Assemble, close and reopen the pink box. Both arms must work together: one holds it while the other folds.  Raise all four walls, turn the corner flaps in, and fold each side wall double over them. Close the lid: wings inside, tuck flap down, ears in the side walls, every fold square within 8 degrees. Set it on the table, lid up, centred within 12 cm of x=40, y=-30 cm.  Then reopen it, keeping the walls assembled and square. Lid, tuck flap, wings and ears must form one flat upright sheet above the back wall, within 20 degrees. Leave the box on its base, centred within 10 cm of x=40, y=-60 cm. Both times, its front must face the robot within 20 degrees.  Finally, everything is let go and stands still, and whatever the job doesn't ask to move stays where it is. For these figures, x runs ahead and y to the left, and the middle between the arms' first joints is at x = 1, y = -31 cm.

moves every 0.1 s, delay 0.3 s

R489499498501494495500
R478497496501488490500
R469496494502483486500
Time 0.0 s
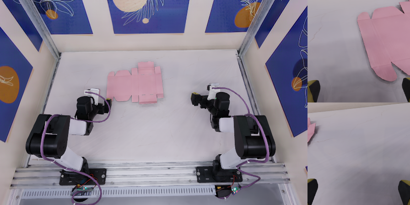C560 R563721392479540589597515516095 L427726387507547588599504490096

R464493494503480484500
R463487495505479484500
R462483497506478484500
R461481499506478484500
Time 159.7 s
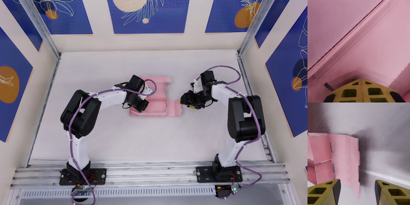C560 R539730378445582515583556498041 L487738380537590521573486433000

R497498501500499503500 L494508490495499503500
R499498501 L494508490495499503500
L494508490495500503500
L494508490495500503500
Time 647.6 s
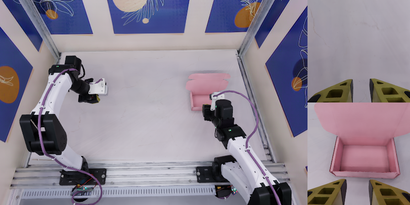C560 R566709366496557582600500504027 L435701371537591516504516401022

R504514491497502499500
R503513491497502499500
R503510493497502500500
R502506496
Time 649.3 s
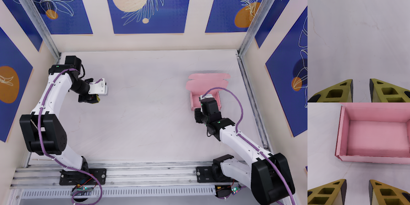C560 R558722367499574568600497504027 L435701371537591516504516401022

R489491526504502503500
R489489526505501503500
R488491527504500502500
R489491524504500502500
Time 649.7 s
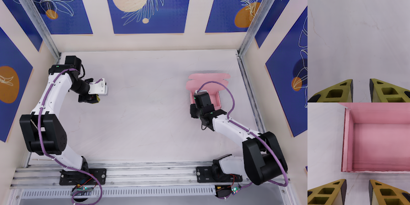C560 R555726372501577564600497502027 L435701371537591516504516401022

R490491523504500502500
R490491523504500502500
R490492523504500503500
R490493522503500503500
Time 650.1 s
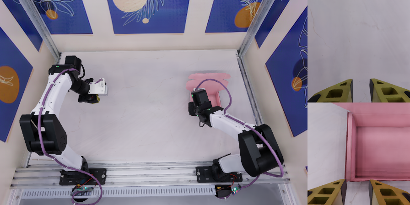C560 R553727375501578562600497501027 L435701371537591516504516401022

R491491520504500503500
R492490518505500503500
R492489516505500503500
R493489515505500503500
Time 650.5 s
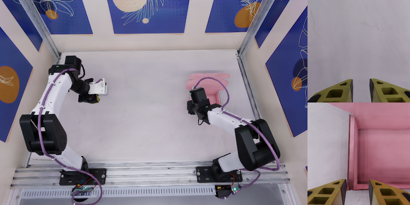C560 R552729377502579561600497501027 L435701371537591516504516401022

R493490515504500502500
R493490515504500502500
R494490513504499502500
R496493508503499502500
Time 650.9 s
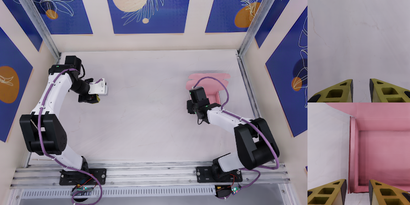C560 R552728378502579561600498501027 L435701371537591516504516401022

R498497503
R498499501
hold
hold
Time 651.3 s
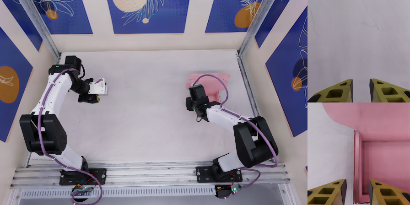C560 R551726381500577564600499500027 L435701371537591516504516401022

hold
hold
hold
hold
hold
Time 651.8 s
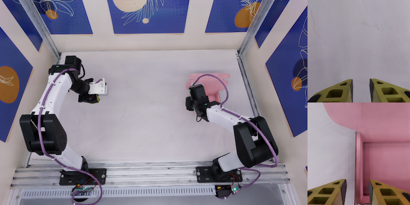C560 R550726382500577564600500501027 L435701371537591516504516401022

hold
R501506504
R501511509
R501514512
R501512513
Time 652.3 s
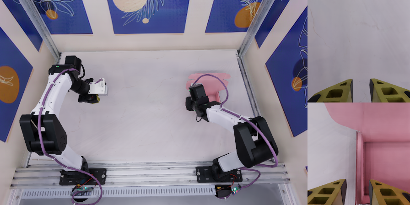C560 R550726382499577564600500501027 L435701371537591516504516401022

R501507512
R501504511
R501503510
R502504509
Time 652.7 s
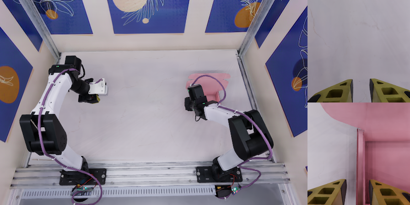C560 R550731384499578562600500501027 L435701371537591516504516401022

R502505509
R502505507
R502503505
R502501503
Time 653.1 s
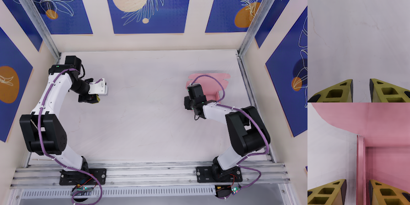C560 R549733387499577563600500501027 L435701371537591516504516401022

R502500502501499499495
R503500501500499499495
R503501500500500499492
R503501500500500499492
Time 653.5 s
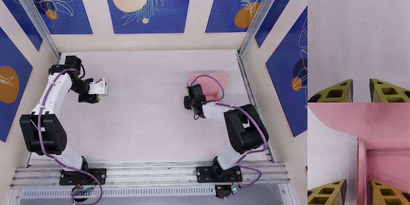C560 R549734388499577564600500501027 L435701371537591516504516401022

R502501499500500499492
R502501499500500500492
R501502499499500500494
R501502498
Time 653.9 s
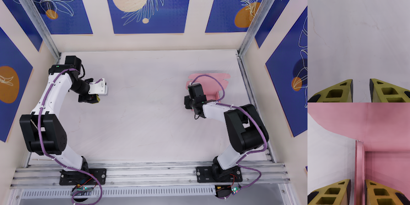C560 R550733388499577564600500502016 L435701371537591516504516401022

R501502498
R501502498
R500502498
R500502498
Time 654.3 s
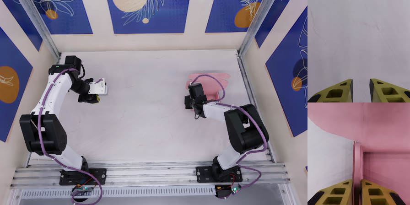C560 R550733388499576565600500502009 L435701371537591516504516401022

R501502498
R501502498
R501502498
R500502498
R501502498
R501502498
R501502498
R500501498499500500495
R500501498499500500495
R501502498499500499495
R501502498500500499495
R500502498500500499495
R500502498499500500506
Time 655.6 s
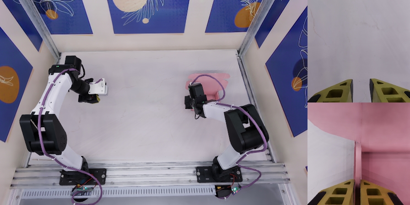C560 R550733389499576565600500502006 L435701371537591516504516401022

R500502498
R500501498
R500502498
R500501498
R501501498
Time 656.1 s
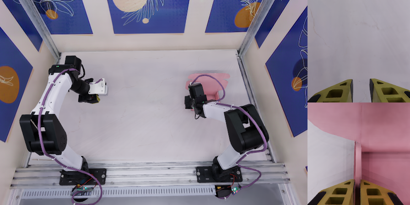C560 R550733389499576565600500502006 L435701371537591516504516401022

R500501498
R500501498
R500501498
R501501498
R501501499
R501501499
R500501498
R500501499500500500522
R500501499500500499522
R500500500500500500514
R500499502
R500498503
R499498503
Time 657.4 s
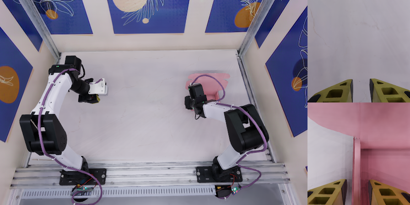C560 R550734388499578563600499502027 L435701371537591516504516401022

R499497503
R499498503
R499489495
R499480487
R500471479
R500466475
R500478479
R502493484498501498500
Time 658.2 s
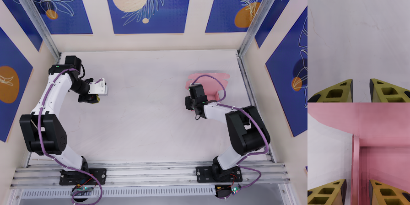C560 R551732386499577564600500502027 L435701371537591516504516401022

R510489482497502498500
R516474479498502498500
R520458477
R522452477501502498500
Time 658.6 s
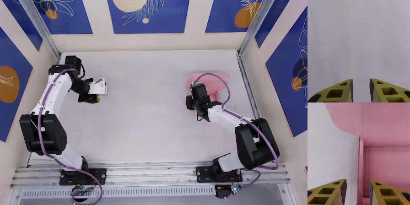C560 R550724382497576565600501503027 L435701371537591516504516401022

R529446480501501498500
R534439482
R538434483501499498500
R536434482501497498500
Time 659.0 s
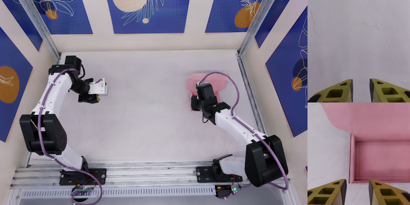C560 R555713376498575566600501501027 L435701371537591516504516401022

R521458483499495498500
R507479486497494498500
R497495489496494499500
R496496492498495499500
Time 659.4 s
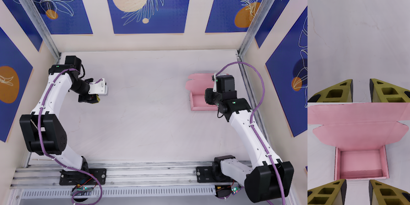C560 R568693374502571570600501496027 L435701371537591516504516401022

R497492496500497500500
R498490498
R499489499
R499490501
